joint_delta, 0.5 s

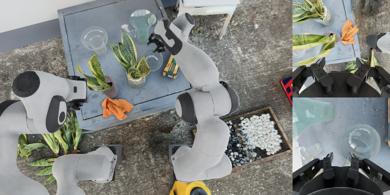R joints 6 34 3 -88 39 126 -20, 710 -61 501, 7 56 -83, -61 -64 -48, 46. L joints 0 -53 -1 -147 1 106 44, 325 278 721, 20 2 -98, -98 -1 -20, 85. Camera 127 -37 1394, 26 2 -97, -1 -100 -2

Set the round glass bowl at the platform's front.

R500519501517520510487501
